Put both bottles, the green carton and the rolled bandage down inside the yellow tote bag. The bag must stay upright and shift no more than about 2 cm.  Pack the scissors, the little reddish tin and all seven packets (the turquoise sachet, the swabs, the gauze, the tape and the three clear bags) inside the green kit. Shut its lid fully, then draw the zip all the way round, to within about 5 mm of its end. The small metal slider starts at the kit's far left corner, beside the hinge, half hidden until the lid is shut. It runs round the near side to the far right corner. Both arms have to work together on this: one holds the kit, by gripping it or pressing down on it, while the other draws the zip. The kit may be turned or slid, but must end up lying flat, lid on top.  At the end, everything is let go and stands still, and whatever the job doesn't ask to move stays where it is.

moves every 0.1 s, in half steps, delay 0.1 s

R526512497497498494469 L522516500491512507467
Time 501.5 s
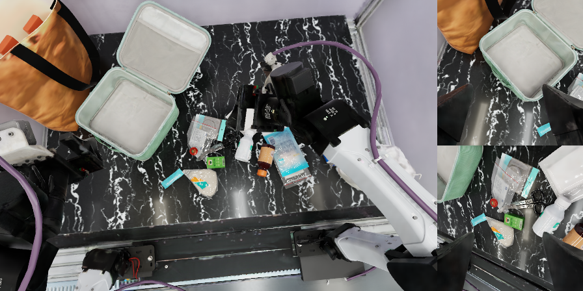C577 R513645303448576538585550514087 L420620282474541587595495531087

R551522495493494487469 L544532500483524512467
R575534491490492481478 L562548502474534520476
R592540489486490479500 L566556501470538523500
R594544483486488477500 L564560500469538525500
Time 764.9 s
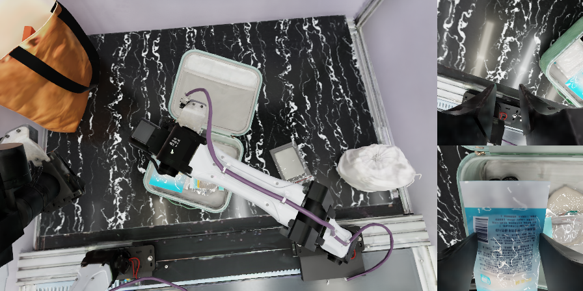C577 R470662288492590543594520474074 L419630262479587544590500544029

R514580505503504486490
R518580506503502486490
R520574504504502484490
R520570502504502484490
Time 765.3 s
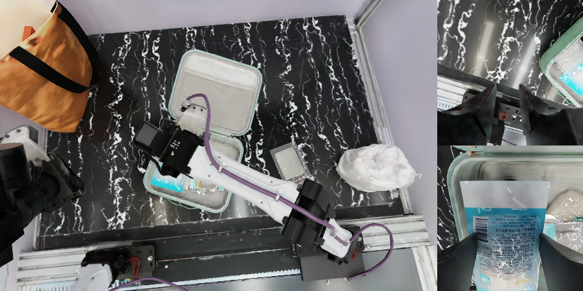C577 R470668288492590543594521474074 L419630262479587544590500544029

R522564502504502484490
R522564502502502484490
R524566500502502482490
R524566500502502482490
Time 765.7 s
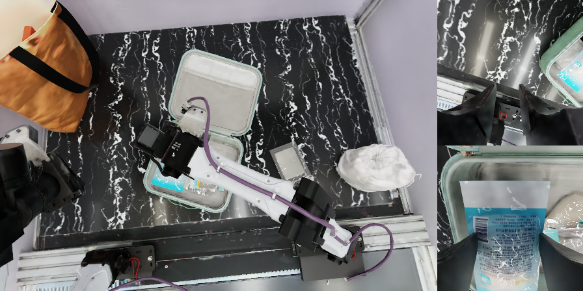C577 R469671289491590543594522474074 L419630262479587544590500544029

R526568499502502482490
R530566499500502480490
R530562497500502480490
R528556499500502480514
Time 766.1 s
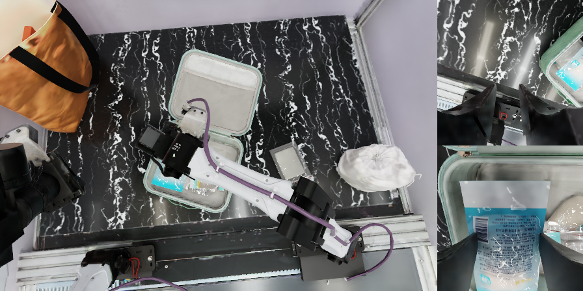C577 R469672289491589544594523474074 L419630262479587544590500544029

R528554499500502480514
R528554499500502480513
R528552499500502480500
R526548497500502482500
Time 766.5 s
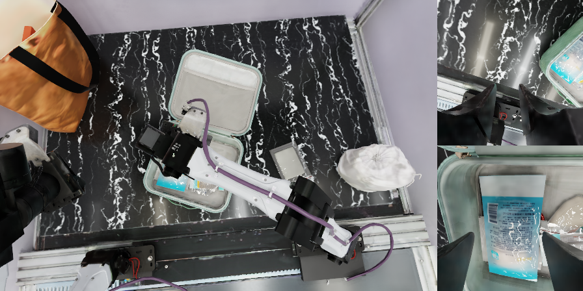C577 R469674289492590544594521474086 L419630262479587544590500544029

R522534496499502486500
R517514496501500492500
R508500499
R504496498
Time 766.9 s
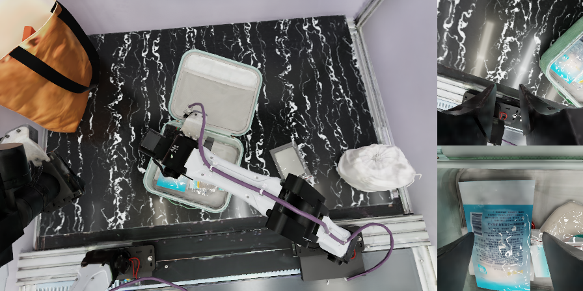C577 R472680289499590544595515473086 L419630262479587544590500544029

R500490500
R498490500
R498490500
R498490500
R498490500
R498490500
R498490500
R498490500
R498490500
R498492500
R498492500
R498492500
R498492500
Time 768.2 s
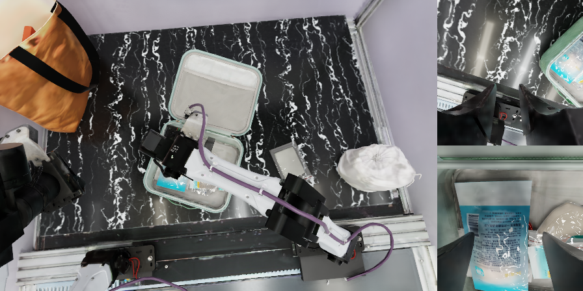C577 R472680289499590544595514473086 L419630262479587544590500544029

R498496500
hold
hold
hold
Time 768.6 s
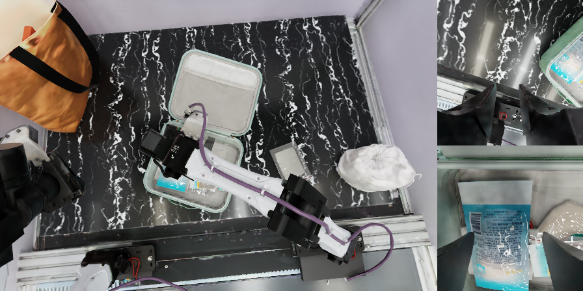C577 R472679289499590544595515473086 L419630262479587544590500544029

R500470498
R500438498
R498404500
R492380503
R508392501
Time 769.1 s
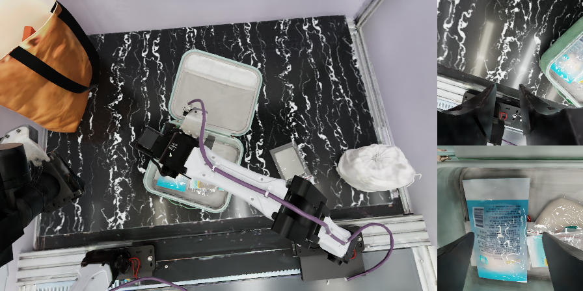C577 R472672289499590544595514473086 L419630262479587544590500544029

R531414495498496498500
R561452490497490492500
R575472489497486492500
R589490493497482494500
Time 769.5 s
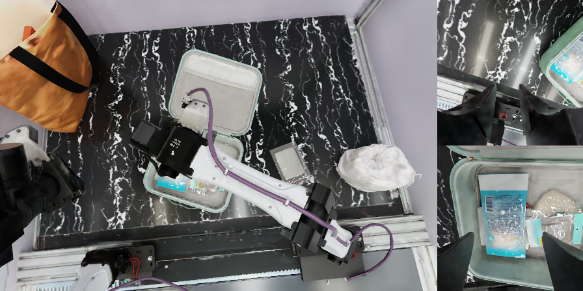C577 R476659287498589545596515475086 L419630262479587544590500544029

R588498503498480496500
R553502511500484502500
R545504510500482504500
R547508509500480504500
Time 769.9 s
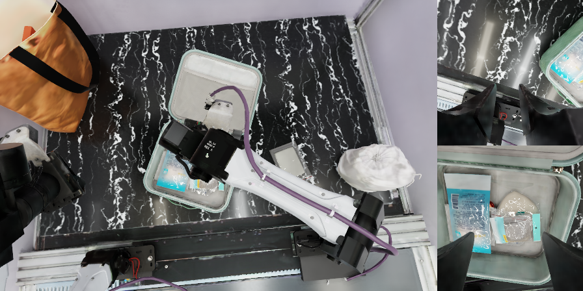C577 R491656286499590544598510481086 L419630262479587544590500544029

R542514504498484502500
R545504509500482502500
R539500510502480504500
R556508504500478500500
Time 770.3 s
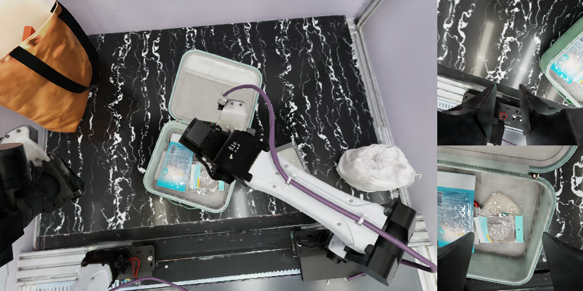C577 R500656285497590543599509488086 L419630262479587544590500544029

R566508505500478500500
R570506507500476500500
R570506505500474500500
R570508505500474500500
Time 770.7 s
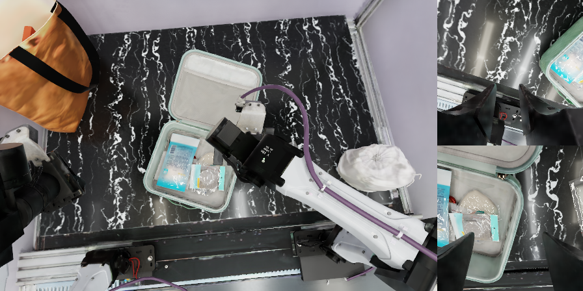C577 R513656284495590543600508496086 L419630262479587544590500544029

R568510505498472500500
R566516505498472498500
R564520504498472498500
R560528502498472498500
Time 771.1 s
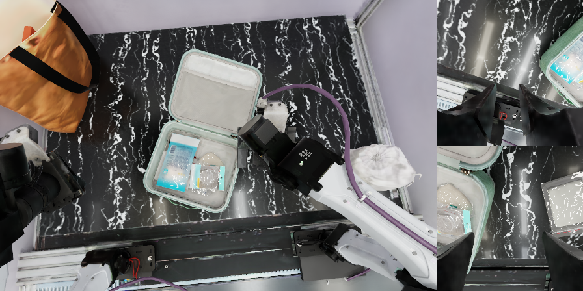C577 R526656283492590542600506506086 L419630262479587544590500544029

R560532502498472498500
R558540506500472500500
R558546508500470500500
R554554507500470500500
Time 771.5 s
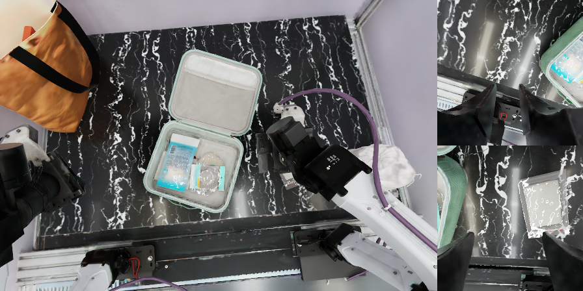C577 R539660281491591541599503515086 L419630262479587544590500544029

R547558509500470500500
R539558512502470502500
R531554513502472502500
R523544516504474504500
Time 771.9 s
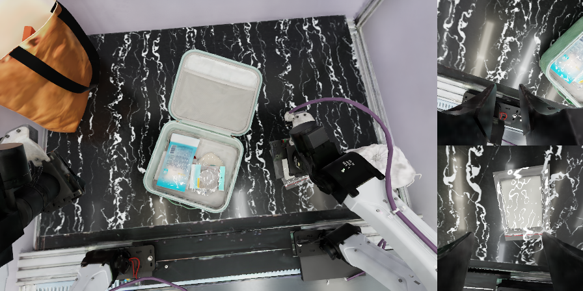C577 R550668280490592538597501524086 L419630262479587544590500544029

R506528519506480505500
R502524518506482505500
R500522516505486507500
R505526515503488506500
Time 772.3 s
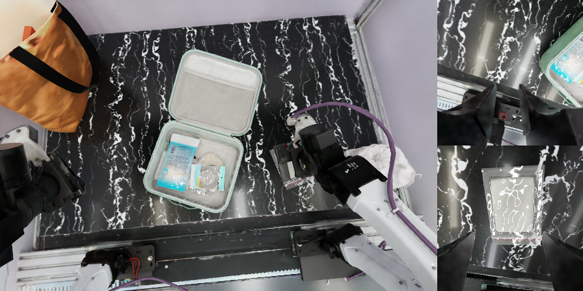C577 R554673280488592538595500531086 L419630262479587544590500544029

R507526513502490504500
R503522514502490504500
R503520514502490504500
R503522512502490504500
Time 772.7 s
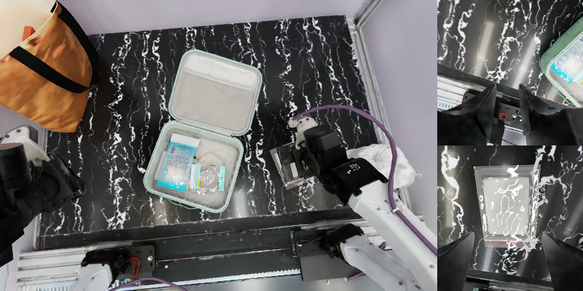C577 R556675280487592538594499534086 L419630262479587544590500544029

R503522510500490504500
R499518510499492506500
R495512512501494506500
R493512511501496506500
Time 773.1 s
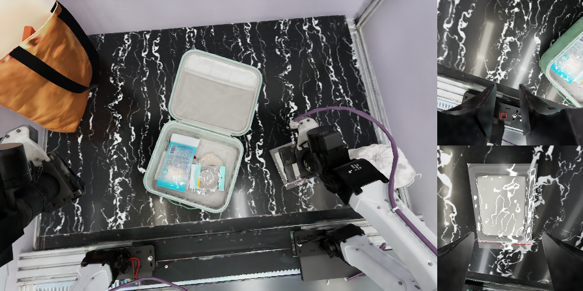C577 R558677280487592538593499536086 L419630262479587544590500544029

R491512509501496506500
R491510509499496506500
R491508511499496506500
R491508509
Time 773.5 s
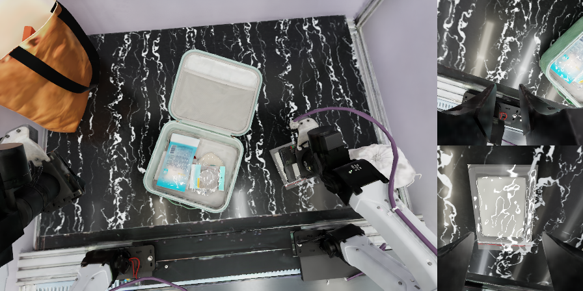C577 R558677280486591538593499537086 L419630262479587544590500544029

R493508505
R496508502
R500504500
hold
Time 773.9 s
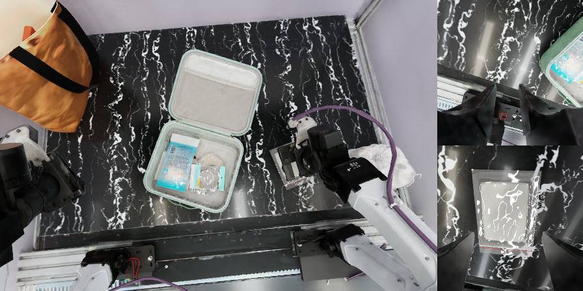C577 R557678281483591538592501538086 L419630262479587544590500544029

hold
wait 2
R500508498
R500514498
R500516498500502498500
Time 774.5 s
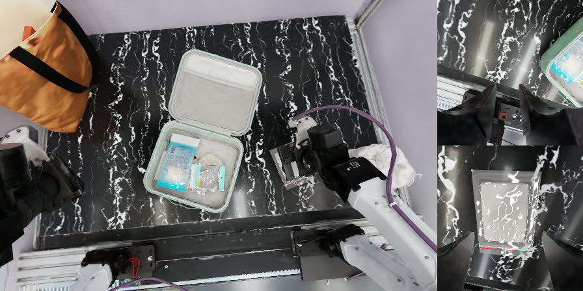C577 R557678282483591538592501538086 L419630262479587544590500544029

R498516500
R498514504502504500500
R495514506
R496516504
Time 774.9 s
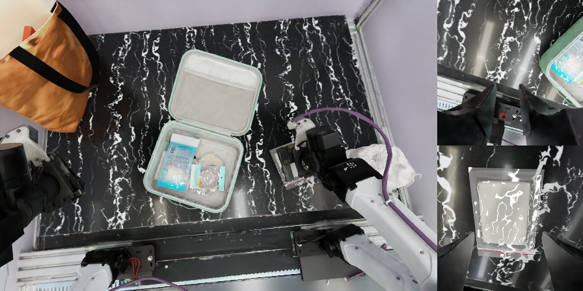C577 R557681281483592537592501538086 L419630262479587544590500544029

R494516503
R496514504502506500500
R495514506504506500500
R495516506504506500500
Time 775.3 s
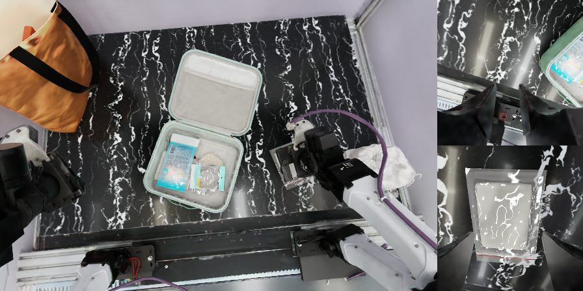C577 R557684281483592536593502538086 L419630262479587544590500544029

R498514504
R498514504
R497514506
R495514506
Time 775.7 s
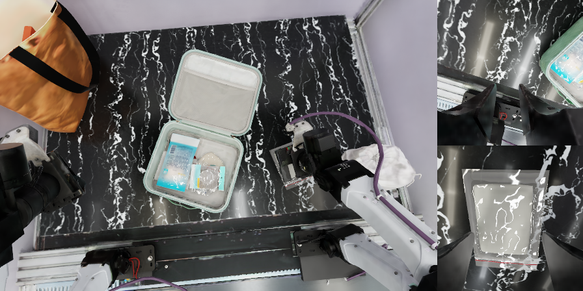C577 R557686281483591537593502537086 L419630262479587544590500544029

R498516504
R498516504
R500518502
R500500500500500500500
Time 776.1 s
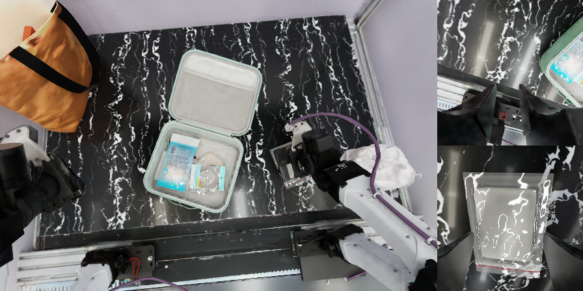C577 R556688282482591538593503537086 L419630262479587544590500544029

R500500500
hold
hold
R498500498500500500460
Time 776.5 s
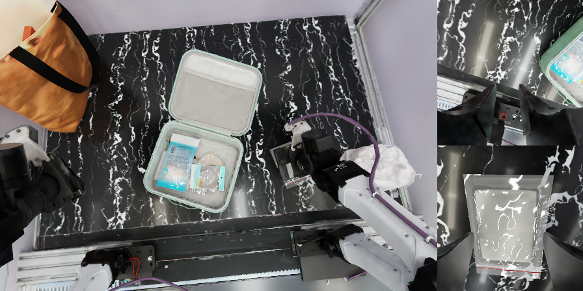C577 R556688282482590539593503537086 L419630262479587544590500544029

R500500498498500500460
R498500498498500500460
R498500498498500500460
R500500498500500500460
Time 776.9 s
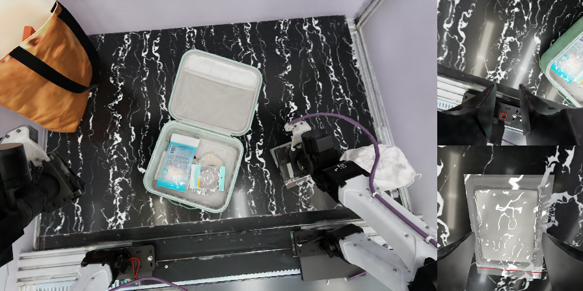C577 R556688282482590539593503537083 L419630262479587544590500544029

R500484498
R500468498
R500442498
R498418502
R495424512
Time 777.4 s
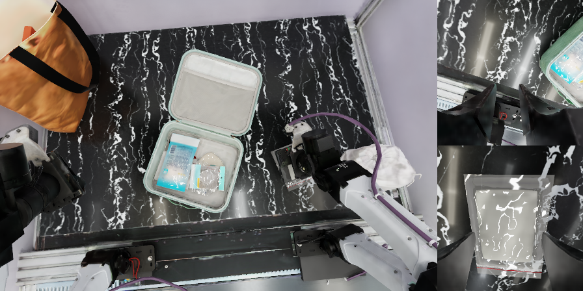C577 R557686280483592536593503537082 L419630262479587544590500544029

R495446512
R500474502
R500484500
R495482510
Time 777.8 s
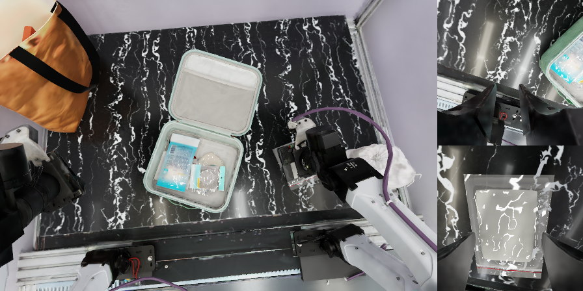C577 R557680281483592536593503537082 L419630262479587544590500544029

R494480516508500503490
R494484516506500503490
R497492510
hold
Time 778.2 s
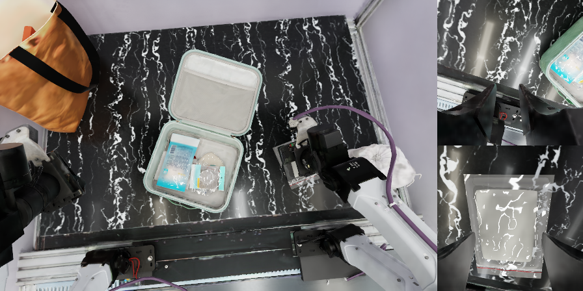C577 R556678282483591538593502537082 L419630262479587544590500544029

hold
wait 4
R470472495500508500490
R443440490500516500490
R415414488500524500490
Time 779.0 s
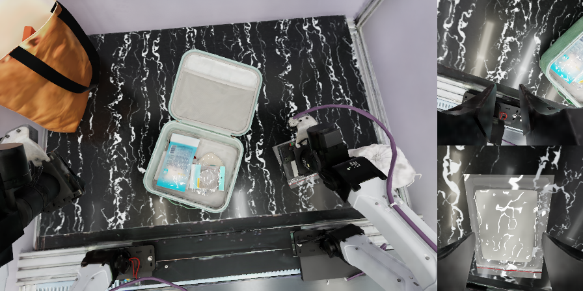C577 R556677282482591538593503536082 L419630262479587544590500544029

R411408485500532498490
R428436479497540494490
R442468474491544491490
R474494477491538489490
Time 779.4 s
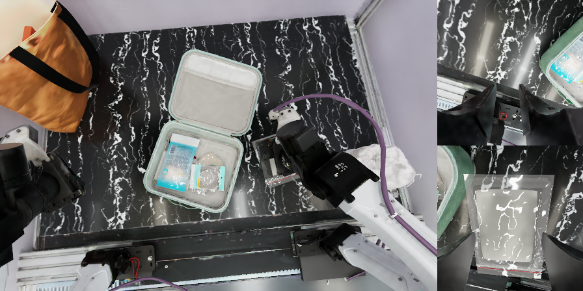C577 R535660281480589541595507532082 L419630262479587544590500544029

R476500484495538489490
R469496489499538490490
R450494493501540490490
R437498492503538492490
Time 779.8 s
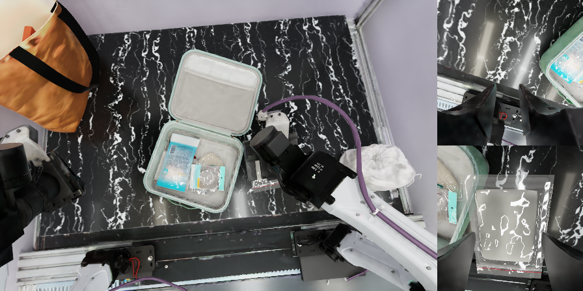C577 R527659277487591540598506519082 L419630262479587544590500544029

R438504492503540492490
R442506492503542490490
R446504495503542490490
R450504497505542490490
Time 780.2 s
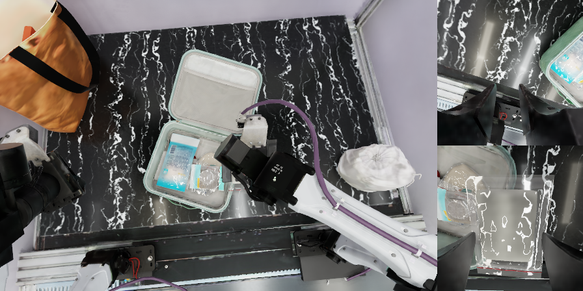C577 R515659275492591539600506508082 L419630262479587544590500544029

R448504495505540490490
R444504493505538488490
R456506494505530488490
R458510494505530488490
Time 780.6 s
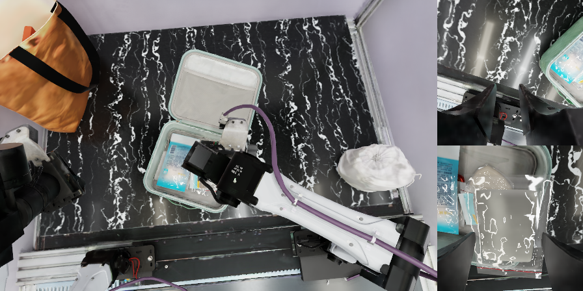C577 R500658273497592539599507491082 L419630262479587544590500544029

R462510494505532486490
R464520496507532487490
R470534497507528487490
R496556498506520484490
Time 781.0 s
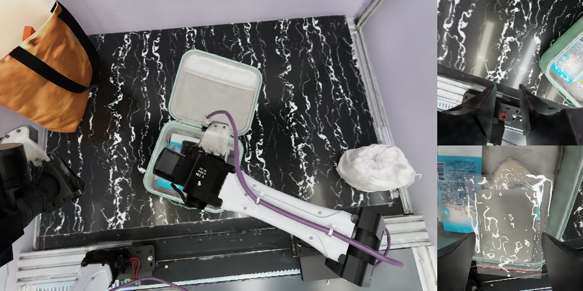C577 R488659271501592539598507480082 L419630262479587544590500544029

R510562503506514484490
R517548508507510489490
R519550508509506489490
R523556506507504487490
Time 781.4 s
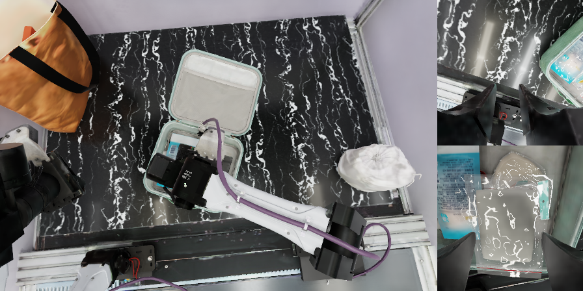C577 R486665270505592538596505474082 L419630262479587544590500544029

R523558506507504487490
R521554508507502487490
R523550506507502487490
R523546506507502487490
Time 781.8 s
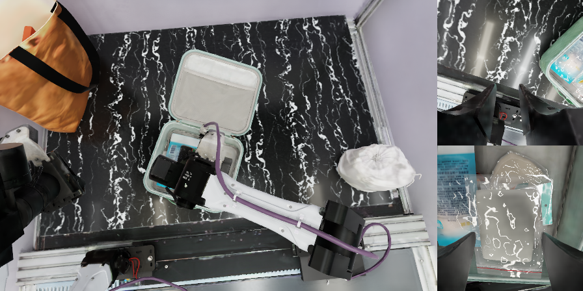C577 R486670271505592538596506473082 L419630262479587544590500544029

R525544507507502487490
R525542507507502487490
R528544505508502485490
R528542505508502485490
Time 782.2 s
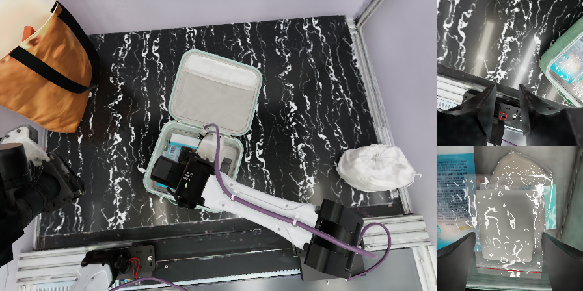C577 R485673271504592538596507473082 L419630262479587544590500544029

R528538505508502485490
R528532505508502485490
R530528505506502484514
R530526503506502484506
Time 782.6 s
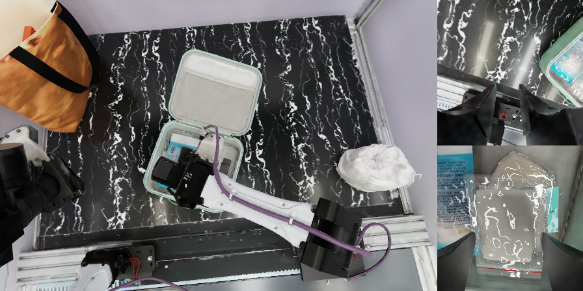C577 R485675271504592539596507473082 L419630262479587544590500544029

R532526503506502484505
R530526503506502484500
R528522503505502486500
R518514502505502490500
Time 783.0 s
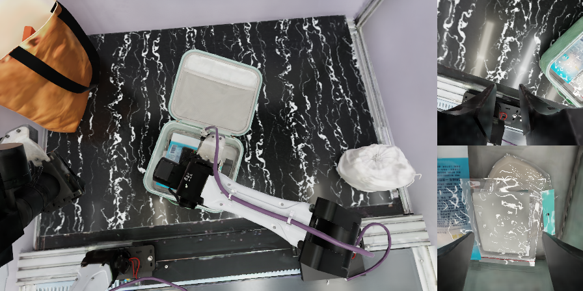C577 R487677271507592540596504473086 L419630262479587544590500544029

R510504501503500494500
hold
hold
hold
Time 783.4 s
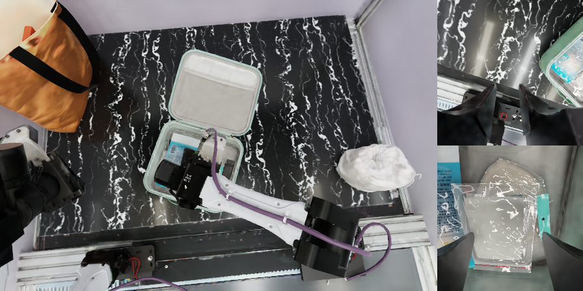C577 R488678271510590541596502472086 L419630262479587544590500544029

hold
R500466500
R500434500
R500402502
R497382506
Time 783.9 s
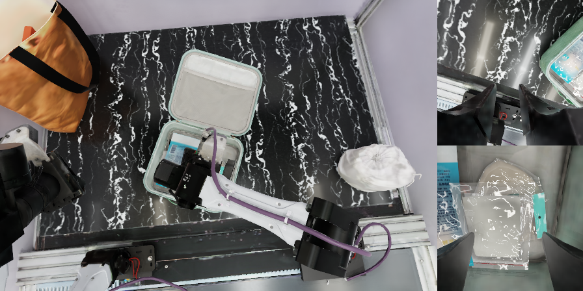C577 R489675271511590541596500472086 L419630262479587544590500544029

R515392516499498510460
R531404527498494516460
R550422545495490526460
R556430562494488536460
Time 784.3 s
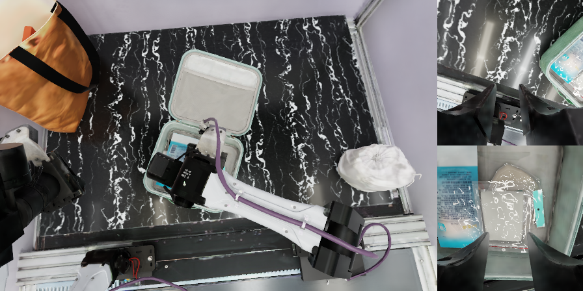C577 R489664274508590542596504473046 L419630262479587544590500544029

R554444568494484542460
R540452566495480548473
R512462545498478542495
R508466541498476544500
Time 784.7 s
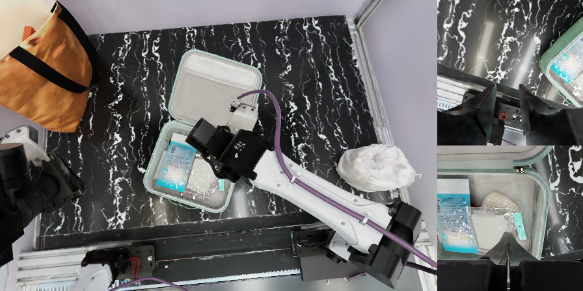C577 R503658285497592539595514472000 L419630262479587544590500544029

R510464545499474546500
R523466549499472550500
R533460555501474554500
R529458555504472557500
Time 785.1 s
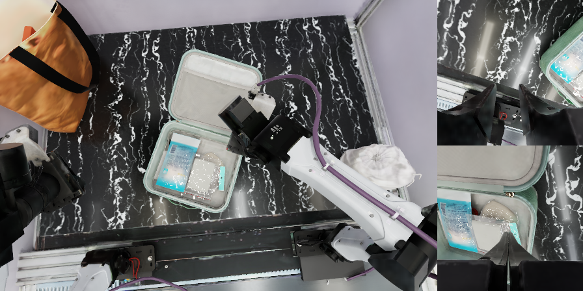C577 R510658292482592535593527476000 L419630262479587544590500544029

R523458551506470559500
R523460551508468559500
R527460551508468559500
R527460553510468559500
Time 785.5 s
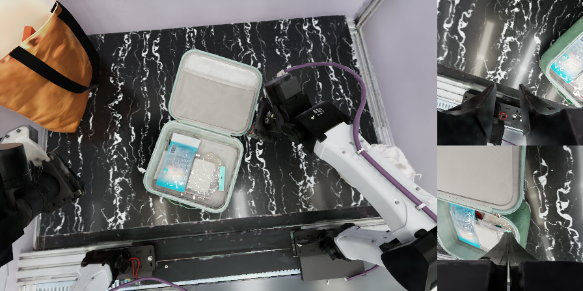C577 R520658301463588531587544477000 L419630262479587544590500544029

R523462555512468559500
R519476556512466557500
R517490556508466557500
R514496560508466557500
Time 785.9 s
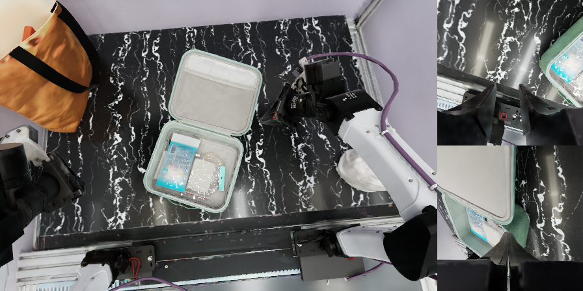C577 R529658310444578529577561481000 L419630262479587544590500544029

R512486565514468558500
R506474577520470560500
R504470583524472561500
R504476585524474561500
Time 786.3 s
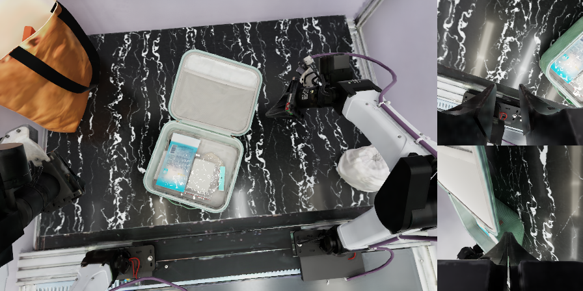C577 R535665318429567520565574482000 L419630262479587544590500544029

R504484583522474560500
R506486579520476560500
R508486579520476560500
R511484575518478560500
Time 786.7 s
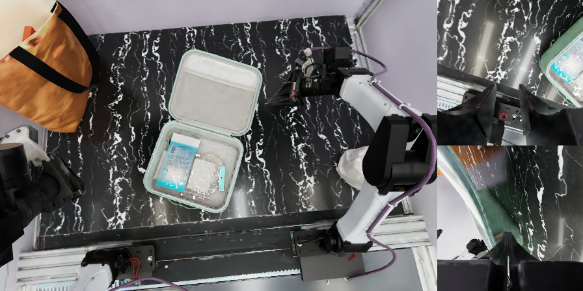C577 R537672331416551516549586486000 L419630262479587544590500544029

R513482568516478560500
R510470543513482550500
R488456519512486539500
R468444503511490531500
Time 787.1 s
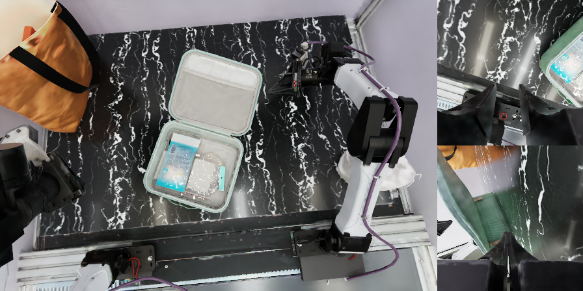C577 R539679341407536511535593490000 L419630262479587544590500544029

R453436505514492525500
R451442505514494523500
R451440503514494521500
R467434505514494521500
